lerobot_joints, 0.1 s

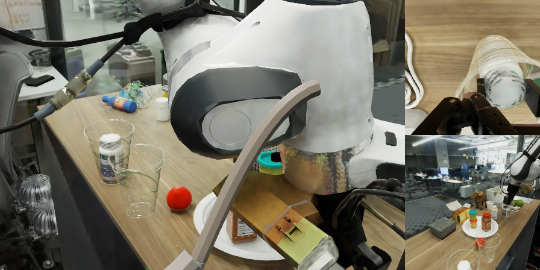R joints -30 16 9 -132 4 159 -27, 546 -202 87, 22 0 -98, 0 100 0, 39. Camera 204 -490 472, 45 79 -42, 87 -50 0
{"j1.pos": -30.2, "j2.pos": 16.4, "j3.pos": 8.7, "j4.pos": -131.8, "j5.pos": 3.9, "j6.pos": 159.3, "j7.pos": -26.9, "grip.pos": 48}

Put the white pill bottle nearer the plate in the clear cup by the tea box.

{"j1.pos": -30.3, "j2.pos": 8.5, "j3.pos": 11.6, "j4.pos": -143.4, "j5.pos": 7.4, "j6.pos": 164.2, "j7.pos": -27.6, "grip.pos": 1}
